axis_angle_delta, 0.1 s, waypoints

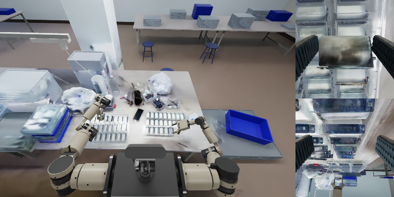R 451 -262 76, 6 70 -71, -100 6 -2, 75. L 557 462 124, 1 19 -98, 100 0 1, 68. Camera -104 0 1184, 65 -1 -76, 0 -100 2

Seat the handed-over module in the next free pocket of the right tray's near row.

right position: -1.1 8.3 1.4; rotation: 0.33 0.24 0.91 1.4; gripper: 7.6
left position: -3.4 -8.2 0.0; rotation: -0.02 -0.48 -0.88 3.9; gripper: 5.7
